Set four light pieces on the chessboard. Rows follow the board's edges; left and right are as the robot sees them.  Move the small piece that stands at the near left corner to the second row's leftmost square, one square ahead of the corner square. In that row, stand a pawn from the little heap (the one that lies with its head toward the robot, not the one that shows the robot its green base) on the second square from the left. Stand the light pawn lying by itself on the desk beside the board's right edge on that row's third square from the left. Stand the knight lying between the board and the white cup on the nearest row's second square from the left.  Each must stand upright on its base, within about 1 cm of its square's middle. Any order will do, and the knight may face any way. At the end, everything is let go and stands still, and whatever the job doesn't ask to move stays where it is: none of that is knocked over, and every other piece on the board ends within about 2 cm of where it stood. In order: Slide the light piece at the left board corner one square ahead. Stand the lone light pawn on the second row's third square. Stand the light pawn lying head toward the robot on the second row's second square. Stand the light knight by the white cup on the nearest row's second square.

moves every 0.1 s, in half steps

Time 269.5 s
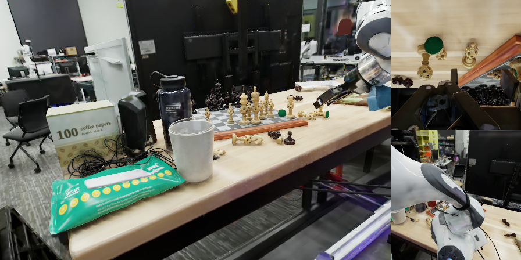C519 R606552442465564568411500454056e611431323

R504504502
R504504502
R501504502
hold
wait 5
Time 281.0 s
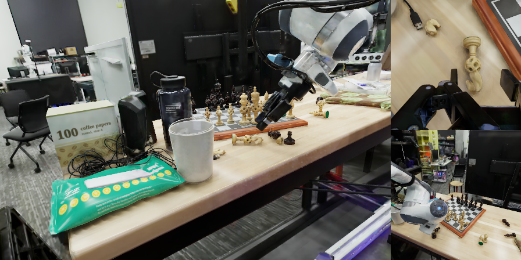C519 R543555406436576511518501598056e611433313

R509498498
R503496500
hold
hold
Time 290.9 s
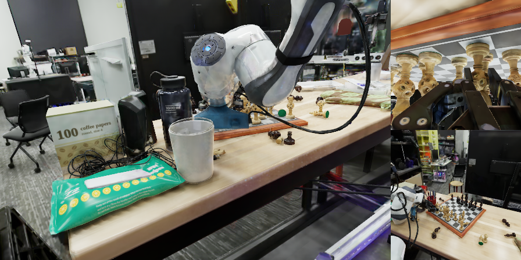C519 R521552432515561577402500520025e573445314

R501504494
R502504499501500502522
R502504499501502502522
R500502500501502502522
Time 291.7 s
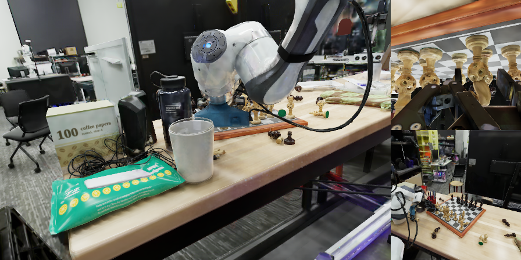C519 R521550432515561578402500519048e574444313

R497418487471492512500
R497418467469498509540
R497430447471504502540
R492446443479504499537
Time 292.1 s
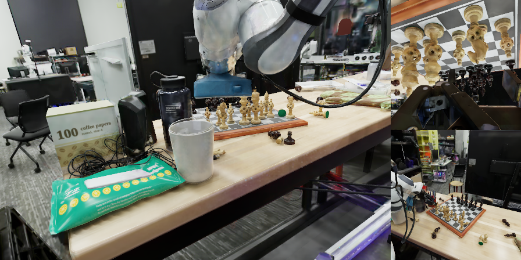C519 R521535430512568572402497518061e590436315

R485440451488504497527
R488452471496502498517
R491466489499502498507
R496480498
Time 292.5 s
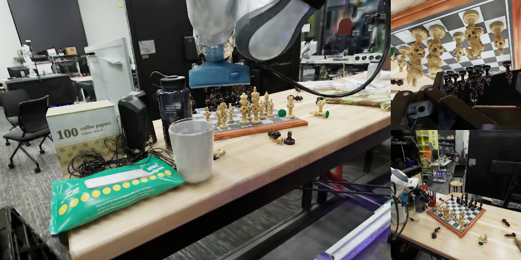C519 R519529424513571569402500519088e596435314

R498486501
R498486501
R496486501
R496486501
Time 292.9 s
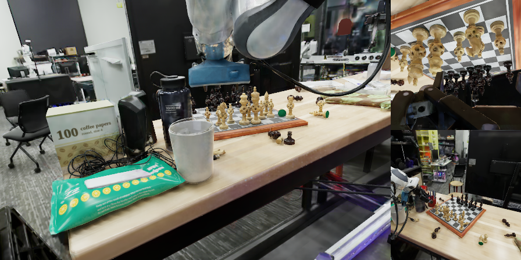C519 R520529424514572568402500520088e596435314

R497490500
R500494500
hold
hold
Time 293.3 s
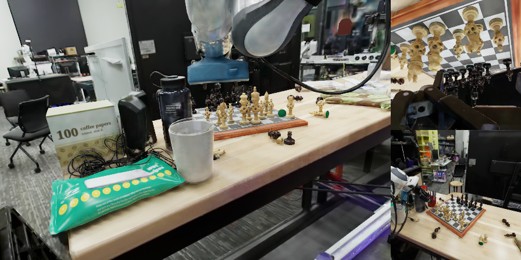C519 R519527424514571569402500520088e596435313

hold
hold
hold
hold
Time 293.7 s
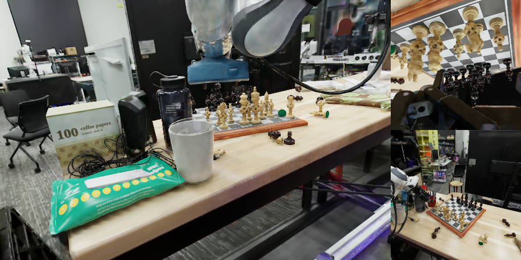C519 R519527424514571569402500520088e596435313

hold
hold
hold
hold
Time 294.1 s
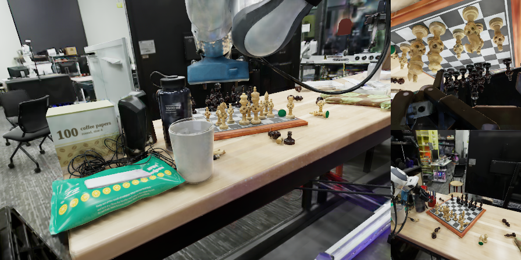C519 R519527424514571569402500520088e596435313

hold
hold
hold
hold
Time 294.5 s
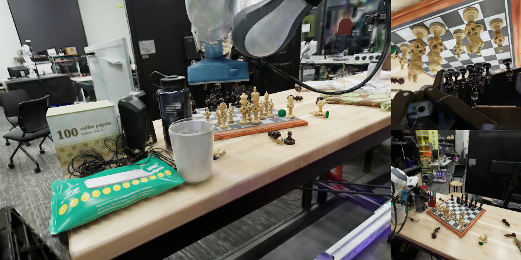C519 R519528423514571569402500520088e596435313

done
